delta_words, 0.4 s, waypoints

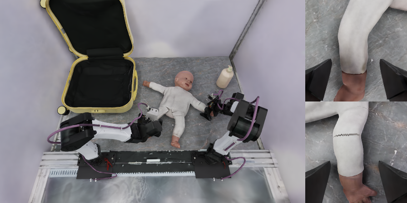R 313 914 478, -67 52 53, 62 0 78, 87. L -21 899 363, 25 64 73, 95 -1 -33, 82. Camera 937, -1 86 50, 100 1 0

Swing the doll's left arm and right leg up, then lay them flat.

R left 7 up 9 near 3 tipaway 1 tipleft 3 open 1 L left 2 down 5 near 5 tipnear 2 cw 2 tipleft 1 open 1
